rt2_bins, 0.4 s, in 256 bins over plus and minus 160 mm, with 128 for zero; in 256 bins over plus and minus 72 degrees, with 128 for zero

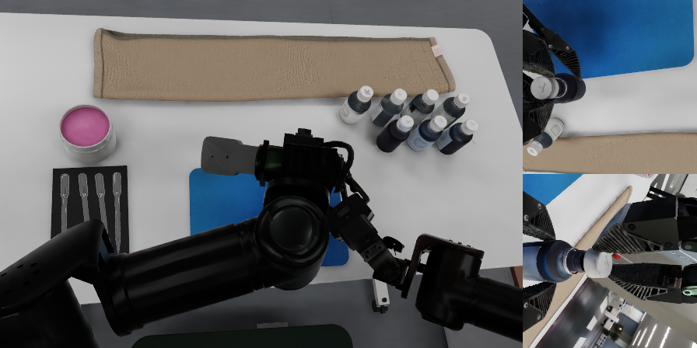R 483 -38 88, 88 45 -16, 47 -74 47, 48. L 449 -15 155, 41 -29 -86, 88 -11 46, 27. Camera 147 209 855, 36 -20 -91, -8 -98 18

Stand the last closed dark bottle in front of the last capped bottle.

0 128 128 128 128 128 128 174 131 128 123 128 128 128 210
